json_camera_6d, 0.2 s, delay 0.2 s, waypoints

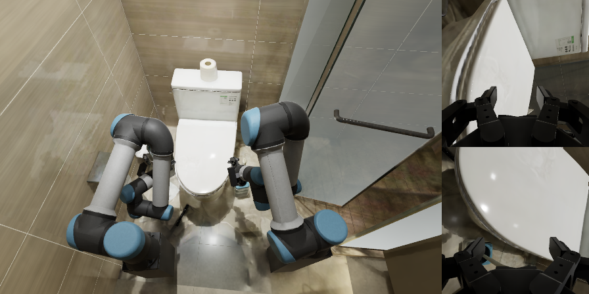R 55 126 1250, -40 1 92, -21 -97 -8, 85. L -265 101 1247, 56 -40 72, 41 -62 -67, 55. Camera 1641, 0 -55 -84
{"right": {"position": [0.055, 0.126, 1.250], "rotation": [-0.890, 0.228, -0.394, -0.212, -0.974, -0.084], "gripper": 0.085}, "left": {"position": [-0.265, 0.101, 1.247], "rotation": [-0.716, -0.673, 0.185, 0.413, -0.622, -0.665], "gripper": 0.055}}

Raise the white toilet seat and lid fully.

{"right": {"position": [0.036, 0.150, 1.267], "rotation": [-0.816, 0.387, -0.430, -0.343, -0.922, -0.179], "gripper": 0.085}, "left": {"position": [-0.271, 0.124, 1.265], "rotation": [-0.780, -0.590, 0.209, 0.287, -0.634, -0.718], "gripper": 0.060}}
